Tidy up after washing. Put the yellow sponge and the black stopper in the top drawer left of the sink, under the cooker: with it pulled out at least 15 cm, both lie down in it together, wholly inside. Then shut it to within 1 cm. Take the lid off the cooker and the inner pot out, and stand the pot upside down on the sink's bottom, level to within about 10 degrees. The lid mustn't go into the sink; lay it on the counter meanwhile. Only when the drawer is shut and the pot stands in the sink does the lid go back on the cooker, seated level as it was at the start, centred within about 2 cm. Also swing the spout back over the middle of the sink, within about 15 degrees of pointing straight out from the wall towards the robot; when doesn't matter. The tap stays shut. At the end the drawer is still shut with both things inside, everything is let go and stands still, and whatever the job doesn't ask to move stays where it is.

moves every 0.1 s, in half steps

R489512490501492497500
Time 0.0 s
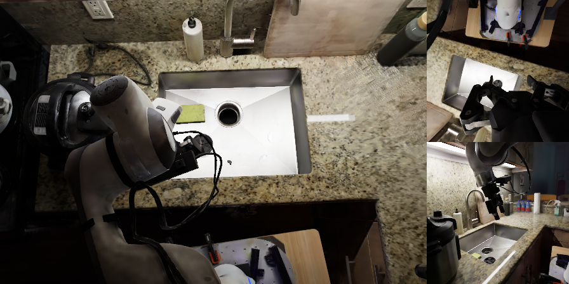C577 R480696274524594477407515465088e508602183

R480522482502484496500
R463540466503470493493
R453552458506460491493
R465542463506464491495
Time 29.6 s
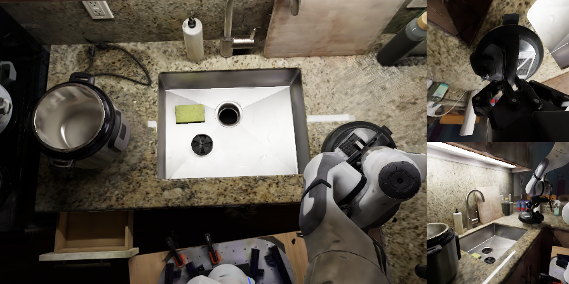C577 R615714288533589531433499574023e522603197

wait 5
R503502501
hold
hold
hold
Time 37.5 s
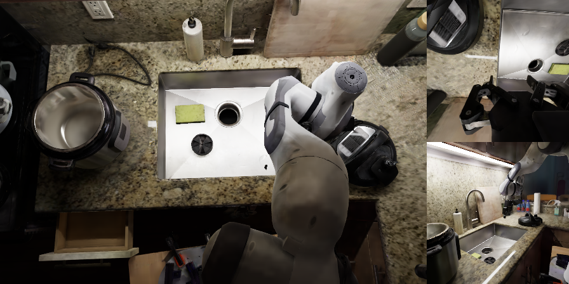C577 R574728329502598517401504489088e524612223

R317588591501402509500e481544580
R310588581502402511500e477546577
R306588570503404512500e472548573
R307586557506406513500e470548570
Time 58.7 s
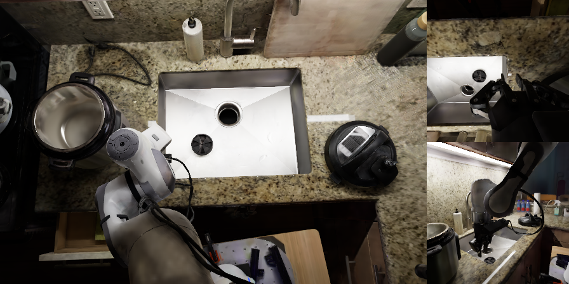C577 R455739286499600506400500497035e502604201

R569516551492498498500
R578524555492500498500
R581534556494500499500
R580542554494500499500
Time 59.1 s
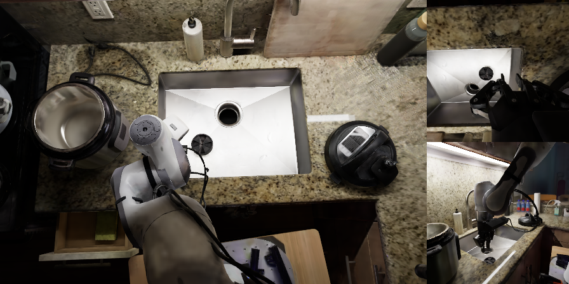C577 R467741293500600503400500497035e503605205

R553534540
R549542542
R551548544498498501500
R561558549
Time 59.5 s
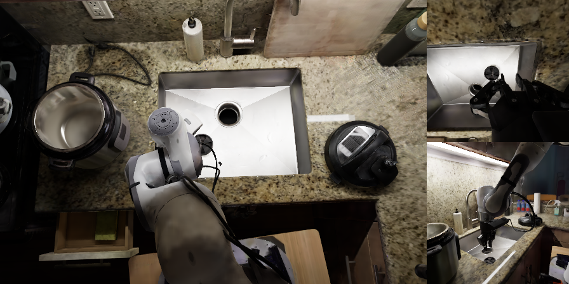C577 R474745296500600501400500497035e504606209

R549548542
R551554544
R551560544
R560566548
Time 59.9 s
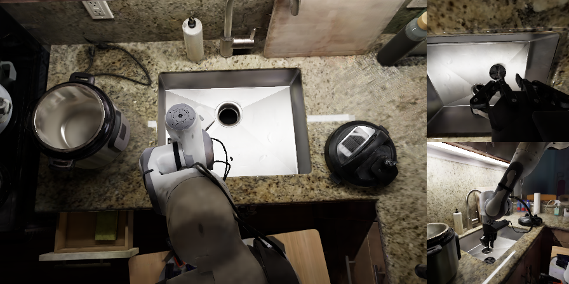C577 R482751300500600501400500497035e505608216

R547556539
R548558541499498498500
R545554538
R546554540
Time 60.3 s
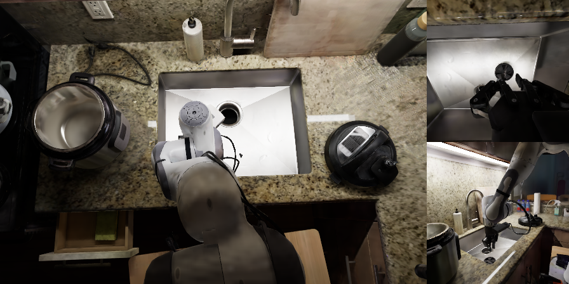C577 R490758304500600500400500497035e505611223

R545550538
R537544534
R529538529
R524534528
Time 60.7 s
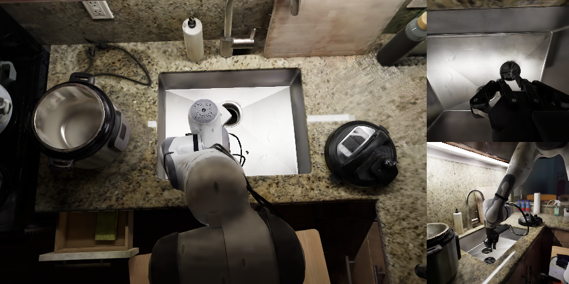C577 R495763307500600499400500497035e507614229

R522530524
R521528522
R521526522
R520526521
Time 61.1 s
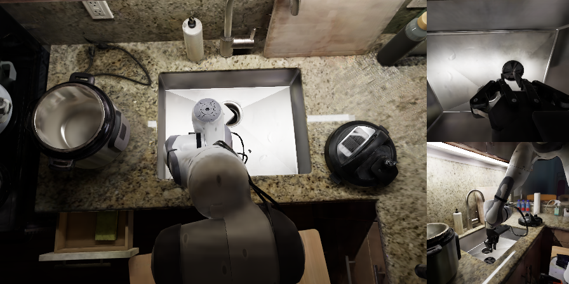C577 R498766309500600499400500497035e507615232

R520526521
R516522518
R513518518
R509516515
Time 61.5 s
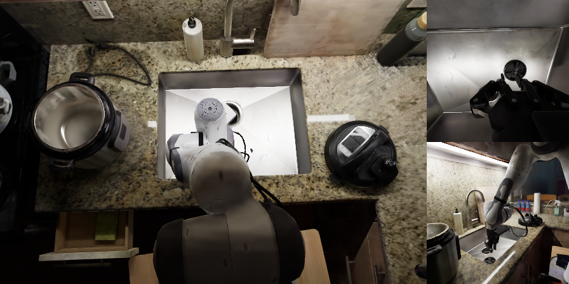C577 R499767309500600499400500497035e507616233

R508514514
R507512512
R507512512
R506512510
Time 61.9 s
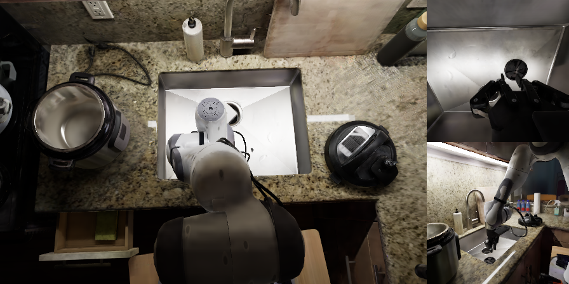C577 R500768310500600500400500497035e508617234

R502510508
R500506504
hold
hold
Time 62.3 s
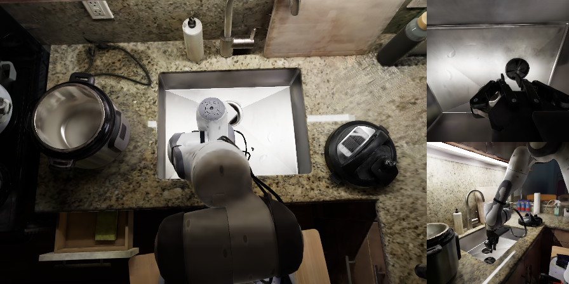C577 R500769311500600500400500496035e508618235

R499496498
R499496498
R499496498
R501496497
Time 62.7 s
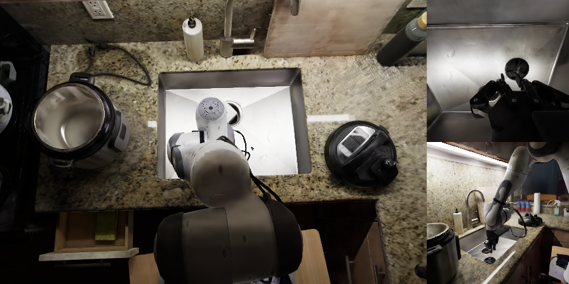C577 R500769311500600500400500496035e507618235

R501496497
R501496497
R501496497
R501496497
R502514496
R502532496
R503554498
R502572496
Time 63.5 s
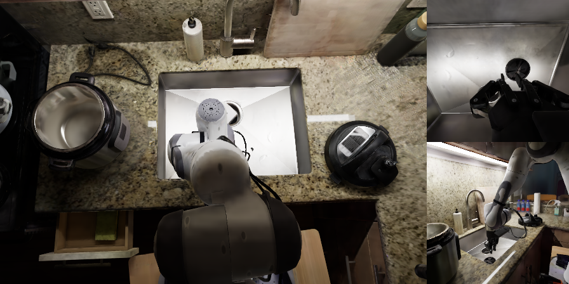C577 R500772311500600500400500496035e507619237

R502582496
R503584498
R502568503
R501554509
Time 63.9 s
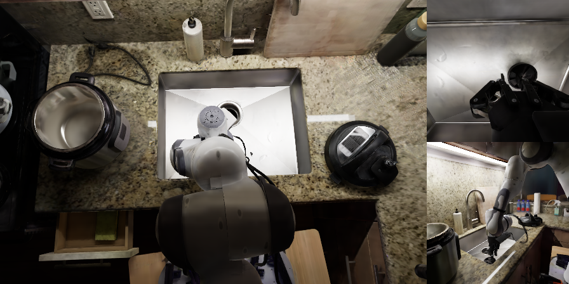C577 R501781309500600500400500496035e506624243

R500540512
R499534510
R498526508
R500520507
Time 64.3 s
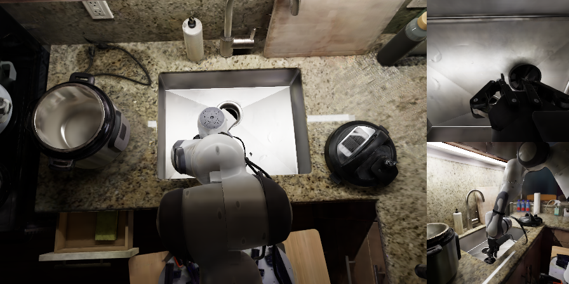C577 R501784310500600500400500496035e506626245

R499516506498500501465
R499514506500500500465
R499512506498500501468
R499512503498500501477
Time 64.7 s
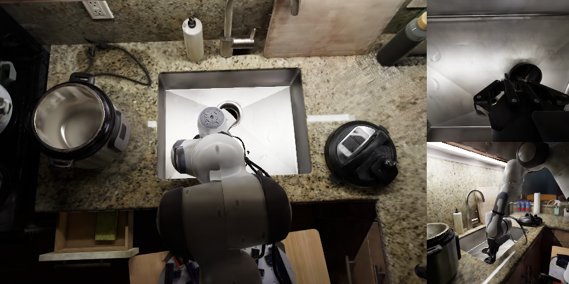C577 R501785310501600500400501496014e506627246

R499512503498500501486
R500512500498500501491
R500512500498500501492
R500510500498500501492
R500510500
R500510500
R500510500
R500510500
R500484500
R499458498
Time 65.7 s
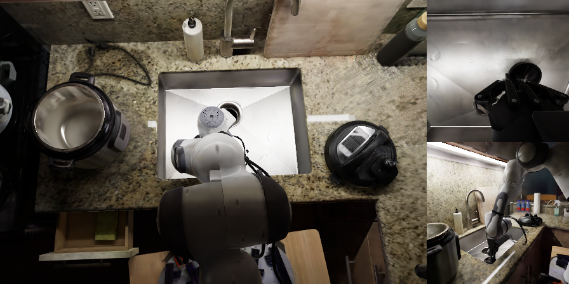C577 R501785311501600500400501496009e506626245

R490416483
R480374463
R466342437
R471366433
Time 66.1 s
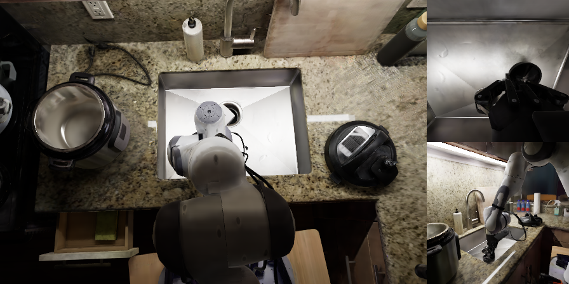C577 R498774310500600500400500494009e506620238

R467362415
R465364402500506500492
R462354392498508501492
R471382410500508500492
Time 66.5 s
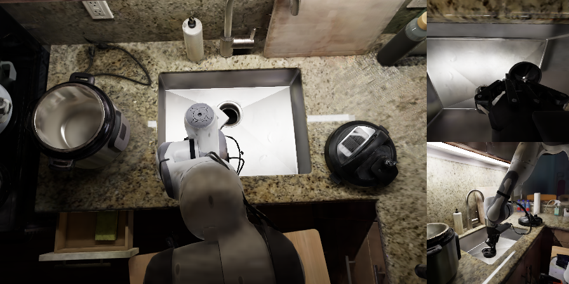C577 R493758302500600499400500493009e506610222

R470376408500508500492
R469374404500508500492
R468380407500508500492
R469386411501508502492
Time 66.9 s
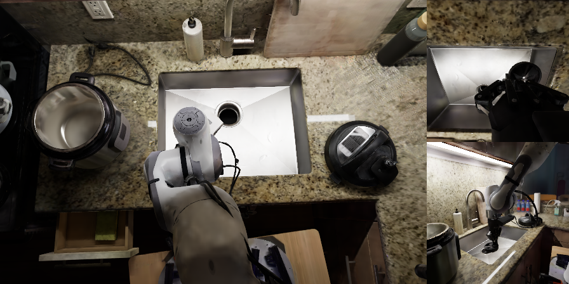C577 R488742294501600499400501493009e507604205

R479418428503508501492
R490448445501508502492
R498474459500508500492
R501488467500508500492
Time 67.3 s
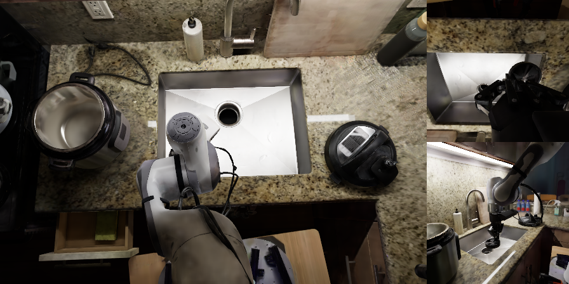C577 R486735289500600500400500493009e509603194

R499492472500508500492
R499490475500508500492
R499488479
R499488484
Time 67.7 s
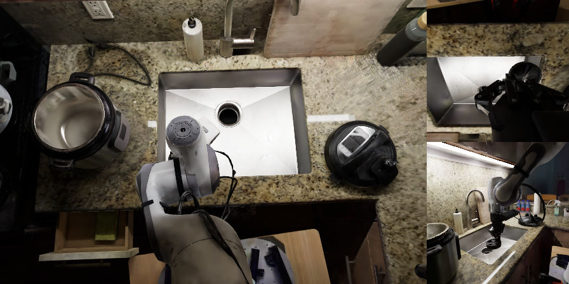C577 R486735286500600500400500496009e509602192

R501490490
R502496496
hold
R502502503
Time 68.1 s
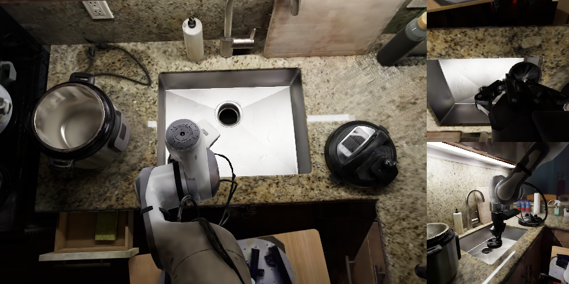C577 R486733285500600500400500497009e510602189

R503504505
R500504504
R500504504
R500504504
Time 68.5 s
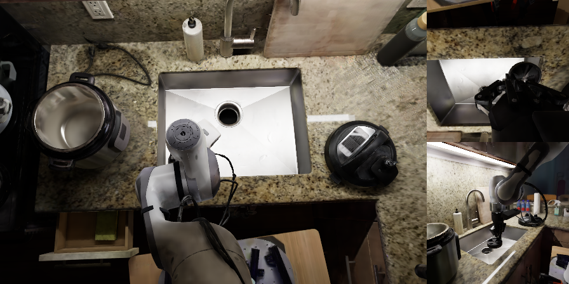C577 R486734285500600500400500497009e509602189

R499504506
R499504506
R498504504
R499502506
R499500506
R499498506
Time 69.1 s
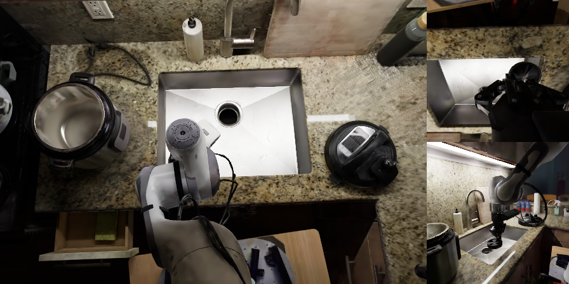C577 R486734285500600500400500497009e509602190

R500498504
hold
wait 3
R482500483
R465500465
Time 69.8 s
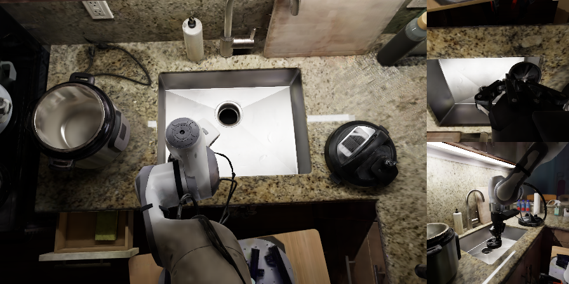C577 R485734285500600500400500496009e509602190

R444500447
R431498430
R427494420
R426490414
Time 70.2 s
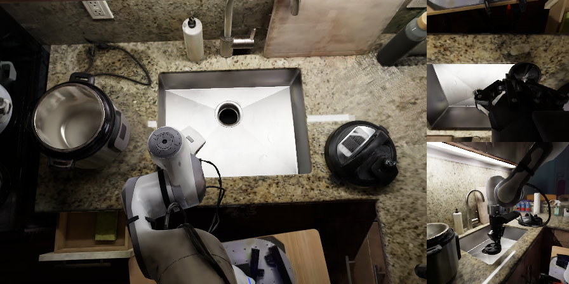C577 R475735279500600499400500494008e508602188

R429488412
R431488411
R454488432
R455490434
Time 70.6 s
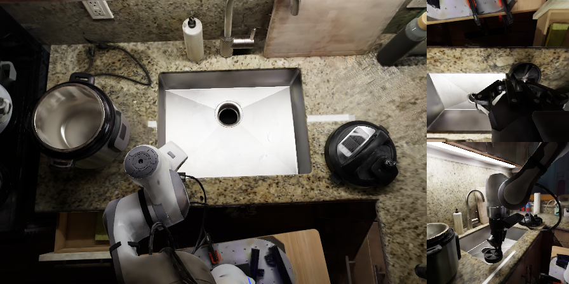C577 R466735270500600499400500494008e508602182

R453490431
R441492423
R456492436
R455492434
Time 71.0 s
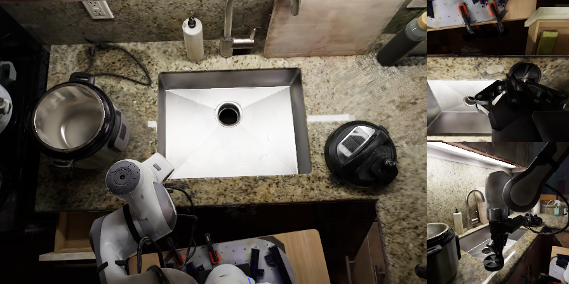C577 R456734261500600499400500494008e508603178

R452492433
R442492425
R458492439
R454494441
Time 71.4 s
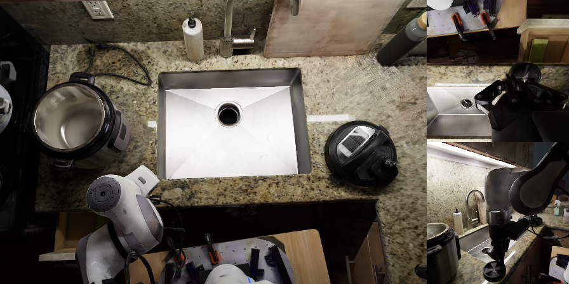C577 R448734253500600499400500494008e508603176

R450496442
R438498437
R451498450
R441500457
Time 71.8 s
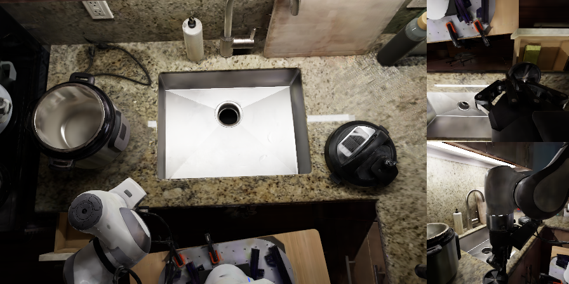C577 R440734246501600500400501494008e507603174

R431502460
R417506457
R431508465
R426514471
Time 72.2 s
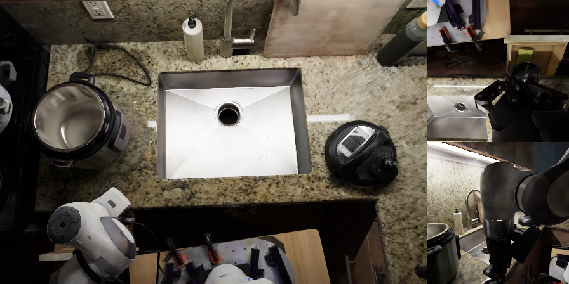C577 R432734241501600500400501494008e505603176

R420518476
R407520475
R427518484
R425520489
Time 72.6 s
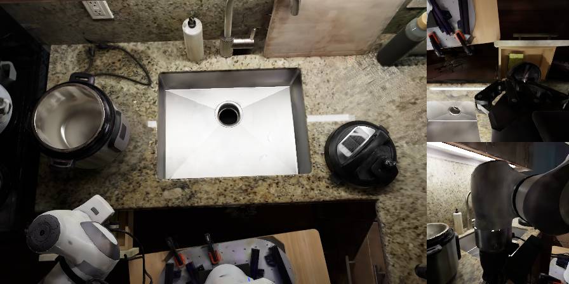C577 R420736235500600499400500495008e500603182

R421522494
R410524494
R427522496
R424526495
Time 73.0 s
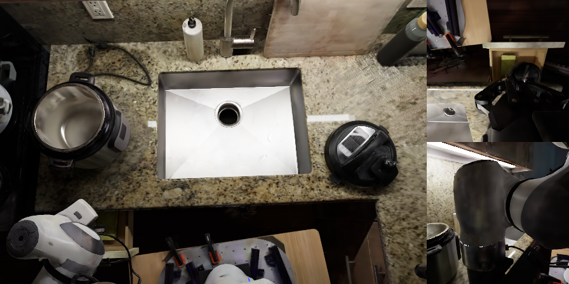C577 R409738233501600499400500495008e495604191

R420530495
R413534492
R415552491
R422572492
